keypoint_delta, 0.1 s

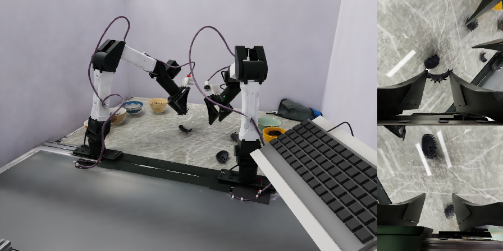R 123 501 1235, -54 78 31, 63 13 77, 77. L -28 481 1294, 65 76 4, 44 -33 -83, 62. Camera 592, 0 40 92, 100 0 0

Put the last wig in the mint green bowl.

R514484494536533483519501508 L517500501471530507452525477
